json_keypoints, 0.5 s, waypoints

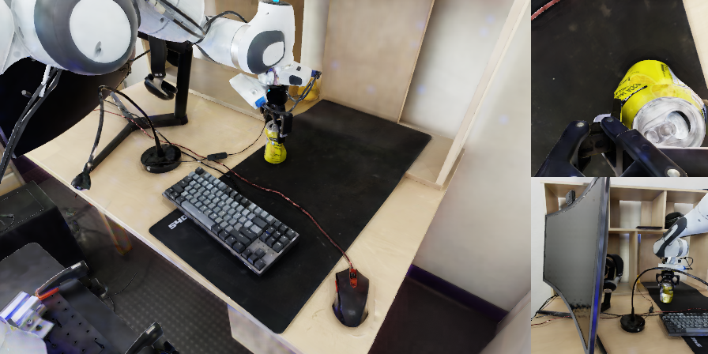R 753 -20 91, 0 0 -100, 46 89 0, 71. Camera 86 -467 633, 61 44 -66, 58 -82 -1
{"arm": {"points": [753.0, -19.8, 211.4, 731.9, -60.1, 91.3, 774.1, 21.0, 91.5]}}

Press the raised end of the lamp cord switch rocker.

{"arm": {"points": [752.9, -19.7, 209.0, 727.9, -67.4, 88.9, 777.9, 28.5, 89.2]}}
